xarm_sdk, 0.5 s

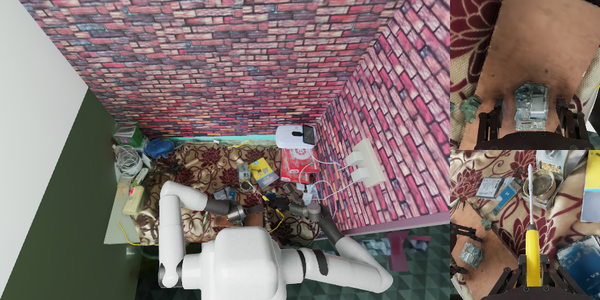R 302 -209 91, 41 72 -57, 60 -68 -42, 16. L 223 -52 28, 5 -17 -98, -97 -24 0, 62. Camera 46 36 1285, 45 -1 -89, -6 -100 -2
right.set_servo_cartesian([301.5, -209.4, 90.6, -143.3, -44.8, 13.8])
right.set_gripper_position(187)
left.set_servo_cartesian([222.6, -51.7, 28.4, -179.9, -10.2, -76.0])
left.set_gripper_position(732)

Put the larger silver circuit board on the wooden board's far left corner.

right.set_servo_cartesian([301.5, -209.5, 90.6, -143.3, -44.8, 13.8])
right.set_gripper_position(0)
left.set_servo_cartesian([223.5, -51.7, 28.9, -179.8, -10.2, -76.0])
left.set_gripper_position(0)
